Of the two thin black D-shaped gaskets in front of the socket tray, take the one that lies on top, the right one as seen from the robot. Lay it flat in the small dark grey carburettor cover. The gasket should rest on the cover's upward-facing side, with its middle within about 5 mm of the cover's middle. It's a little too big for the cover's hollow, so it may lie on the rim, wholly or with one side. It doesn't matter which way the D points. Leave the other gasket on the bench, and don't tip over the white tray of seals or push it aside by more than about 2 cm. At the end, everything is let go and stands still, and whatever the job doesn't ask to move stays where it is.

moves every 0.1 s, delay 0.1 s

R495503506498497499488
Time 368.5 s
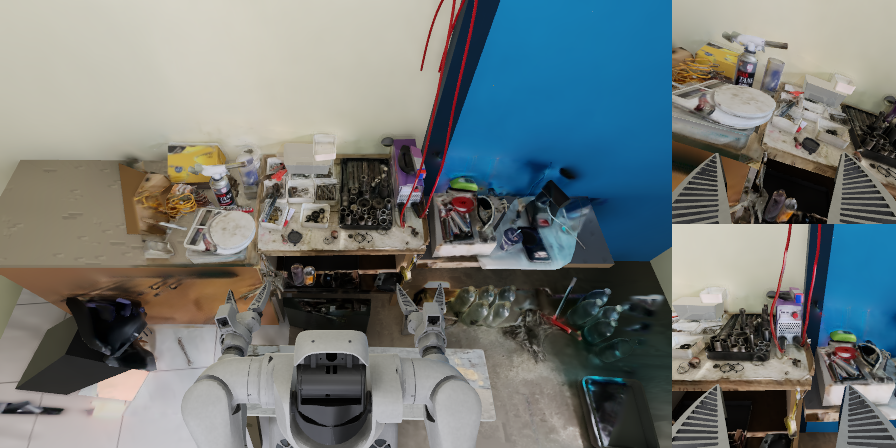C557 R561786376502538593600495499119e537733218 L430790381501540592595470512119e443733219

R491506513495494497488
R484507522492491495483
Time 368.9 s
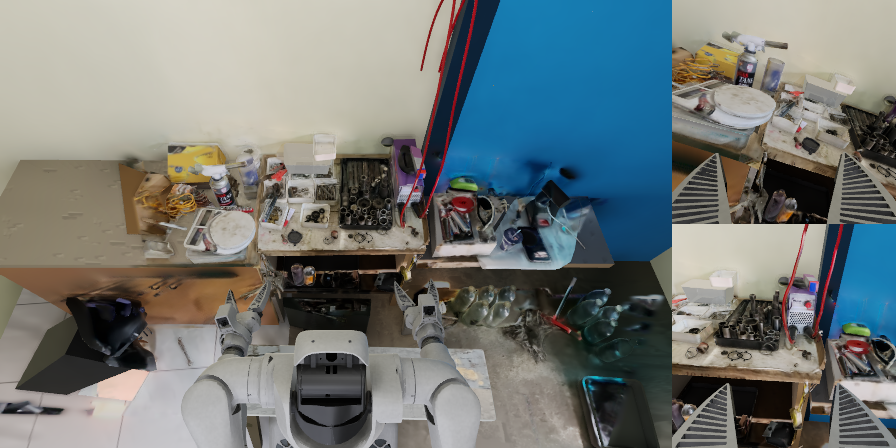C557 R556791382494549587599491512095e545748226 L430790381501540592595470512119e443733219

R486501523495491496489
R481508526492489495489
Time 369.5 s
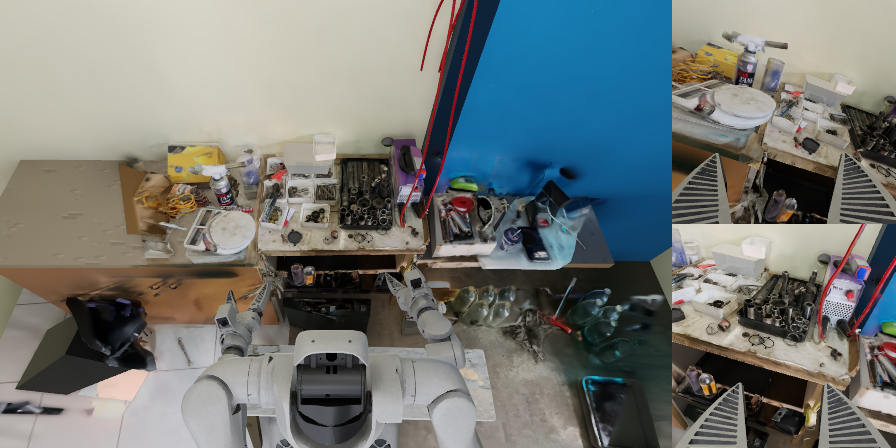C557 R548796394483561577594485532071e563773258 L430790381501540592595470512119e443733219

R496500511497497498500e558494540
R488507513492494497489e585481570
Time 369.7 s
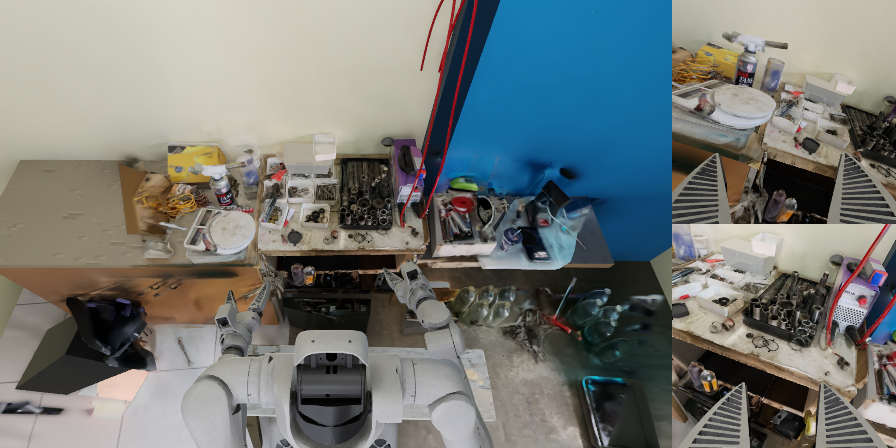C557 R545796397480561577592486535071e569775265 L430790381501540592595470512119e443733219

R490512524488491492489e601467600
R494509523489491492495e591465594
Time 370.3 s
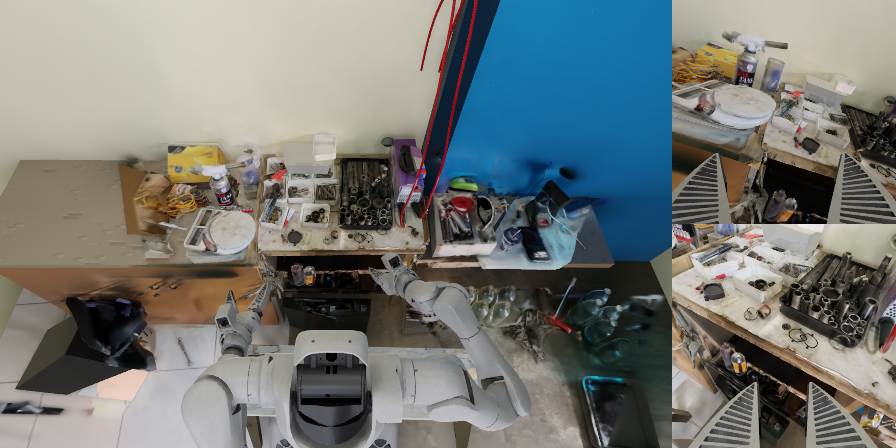C557 R533804402471574561584489554048e594767295 L430790381501540592595470512119e443733219

R510499550493491489489e518455583
R503492537498494494494
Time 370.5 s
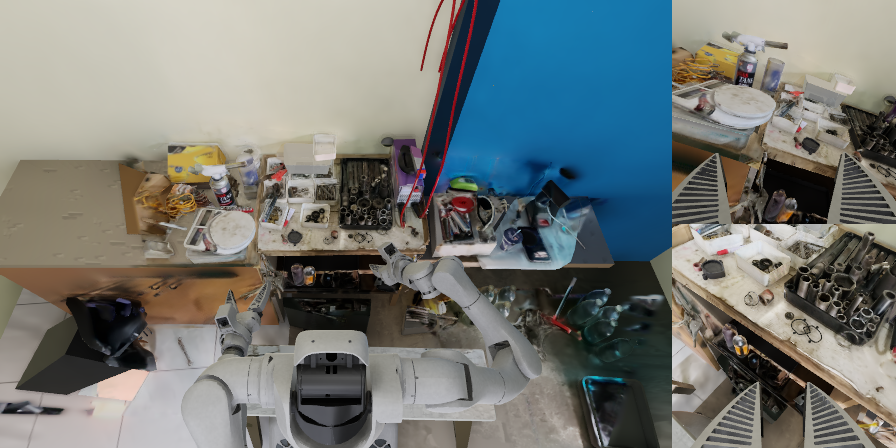C557 R534809410473583549577488563036e601757315 L430790381501540592595470512119e443733219

R499493535498494495490
R489510528492490494489e494467554
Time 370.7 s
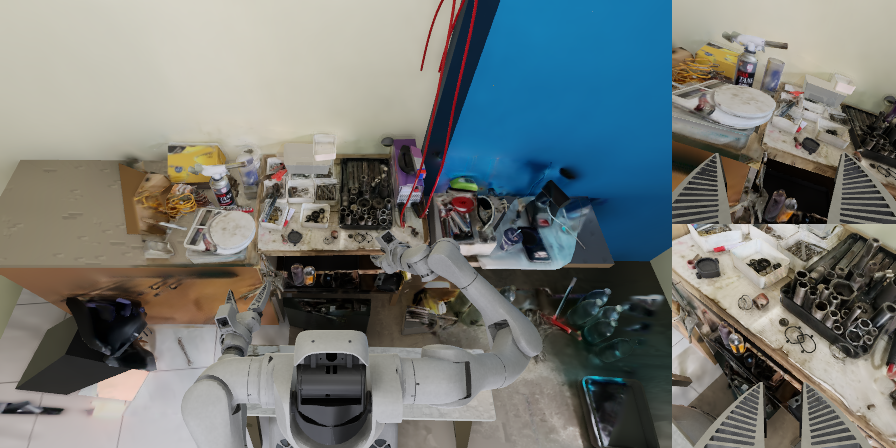C557 R533809414473585545574488566032e601751325 L430790381501540592595470512119e443733219

R494498529496493495495e497468543
R495489539498493496490
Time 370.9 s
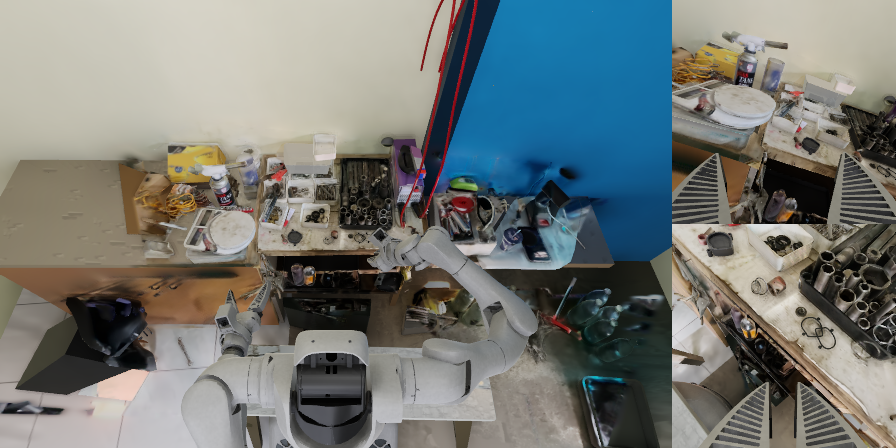C557 R531811419474588539569489572025e599747333 L430790381501540592595470512119e443733219

R489505534493490495489
R489500525495493497494
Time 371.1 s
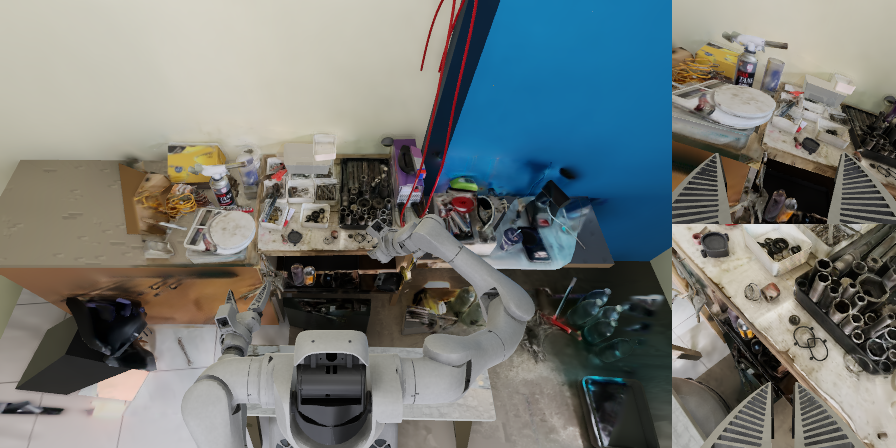C557 R530815423475592531563491577013e597742341 L430790381501540592595470512119e443733219

R489497527496493497500e486470533
R490510523494491496500e482467534
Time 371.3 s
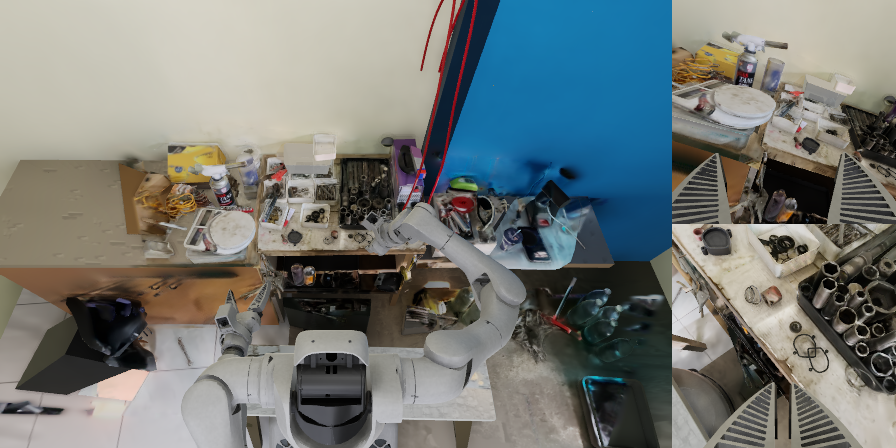C557 R528818425475594524559494581013e593737348 L430790381501540592595470512119e443733219

R490498533497492497500
R490497528498494498500
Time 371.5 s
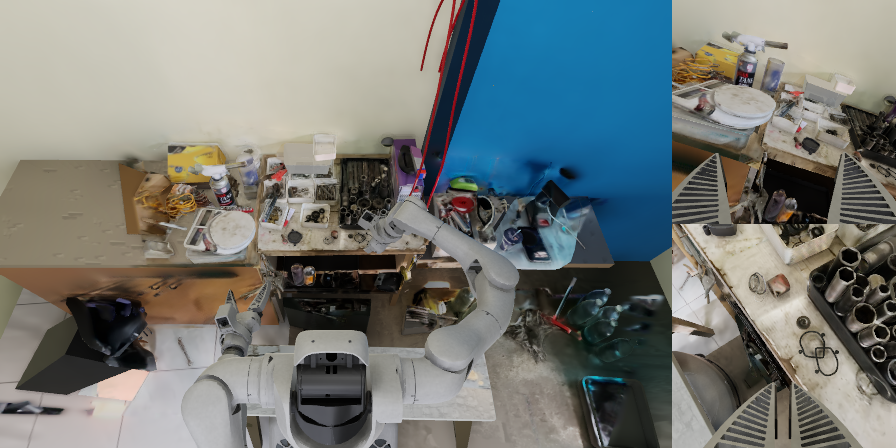C557 R527819431477595520554496584013e590733354 L430790381501540592595470512119e443733219

R492502519497495498500
R493504514497495498500e483483517
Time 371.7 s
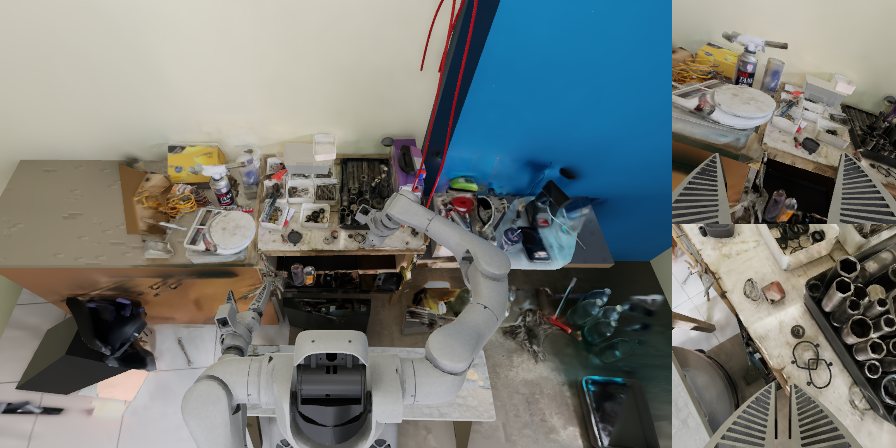C557 R526821434478596516551497586013e586729358 L430790381501540592595470512119e443733219

R494503512498496498500e485484514
R493498513499497499500
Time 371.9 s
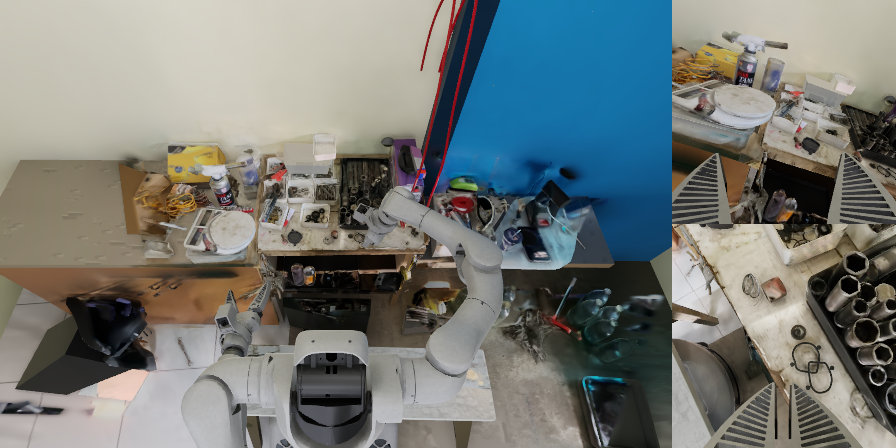C557 R526822436479597513548498587013e583727361 L430790381501540592595470512119e443733219

R494499508
R498501506500498500500
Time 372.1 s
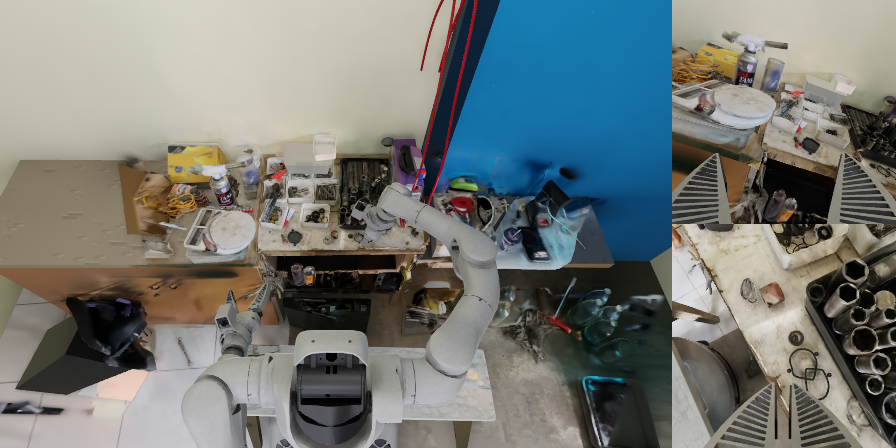C557 R525822437479597512547499588013e581725362 L430790381501540592595470512119e443733219

R500503504499497499500
R500504505499497499500
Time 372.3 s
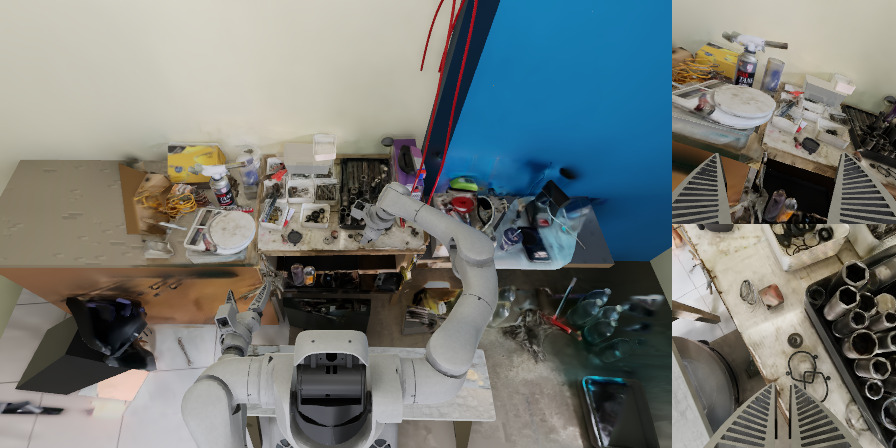C557 R525823438479597511546500589013e579725363 L430790381501540592595470512119e443733219

R498503505499498499500
R498503504499498499500
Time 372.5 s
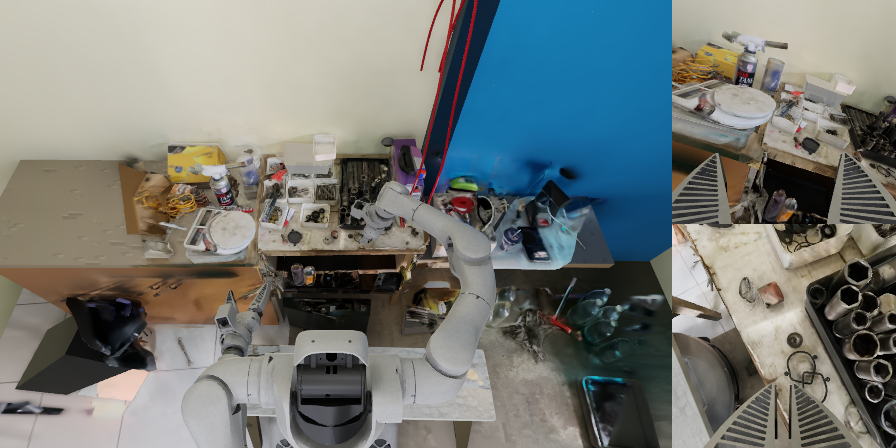C557 R525824438480597510545500589013e578725364 L430790381501540592595470512119e443733219

R498501504
R499500503
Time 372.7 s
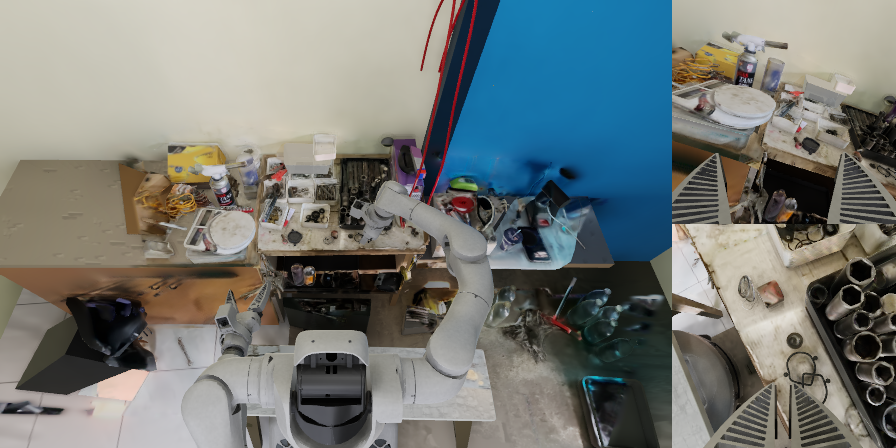C557 R524824439480598509544501590013e577725364 L430790381501540592595470512119e443733219

hold
hold
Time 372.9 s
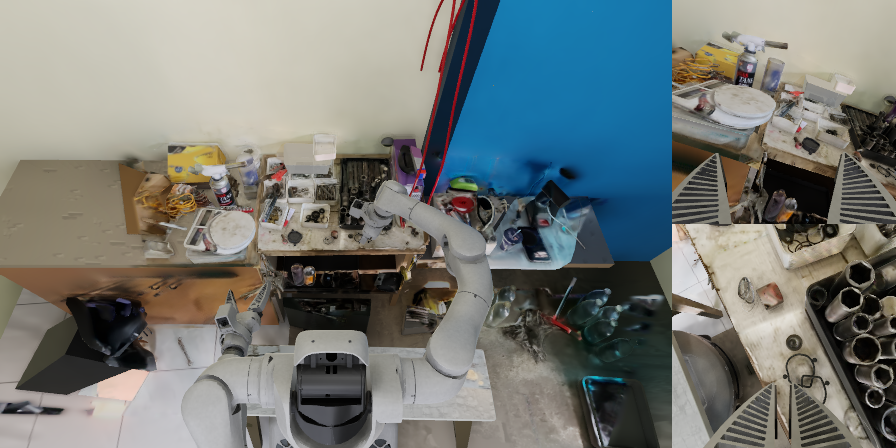C557 R524824439480598509544501590013e576725365 L430790381501540592595470512119e443733219

hold
R502501504
R503502506
R502503507
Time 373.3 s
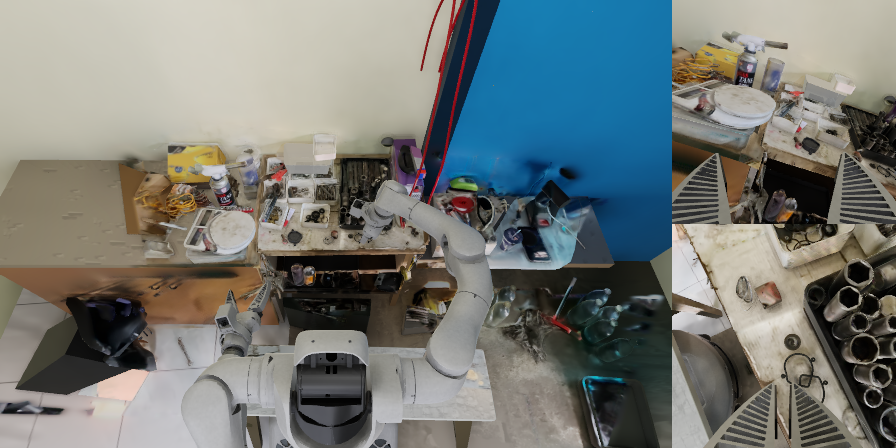C557 R525825440480598509543501590013e576725365 L430790381501540592595470512119e443733219

R502504507
R502504507500499500500
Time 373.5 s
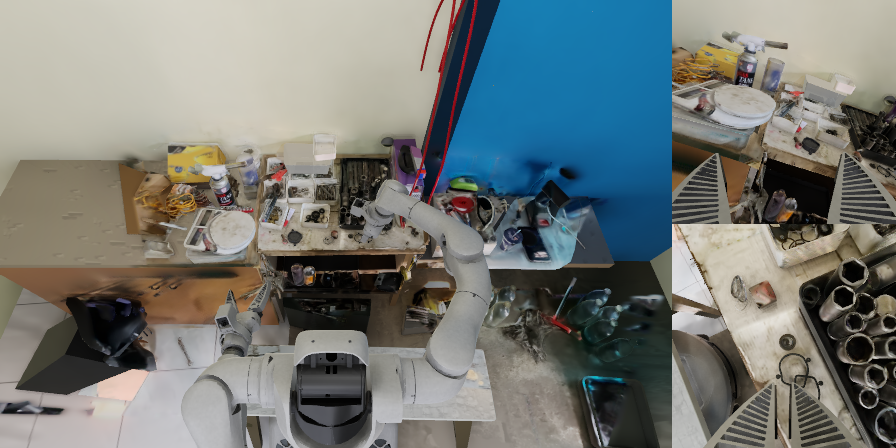C557 R526825442480598509543500590013e575725365 L430790381501540592595470512119e443733219

R502505506
R502505506
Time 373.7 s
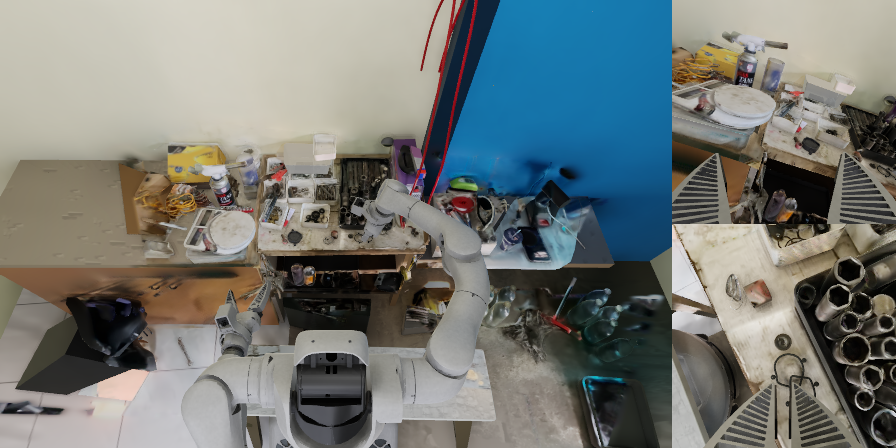C557 R526826443480598509543501590013e574725365 L430790381501540592595470512119e443733219

R502506505500499500500
R501508503
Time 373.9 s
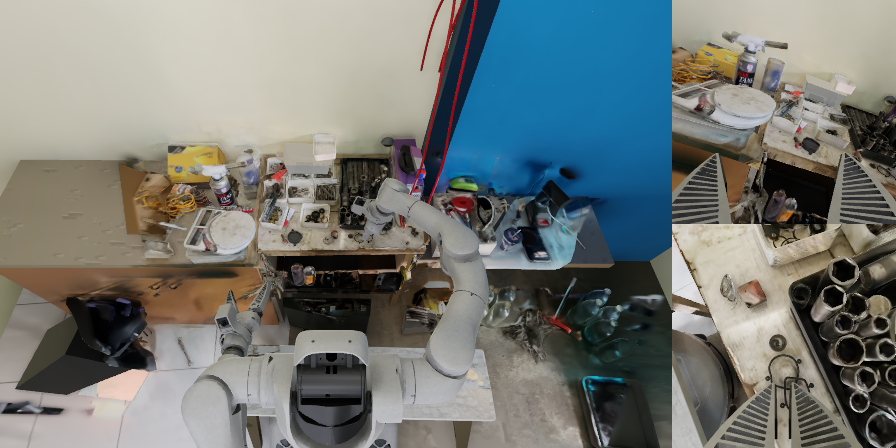C557 R527827444480598509542500591013e573725366 L430790381501540592595470512119e443733219

R500508502
R500506500
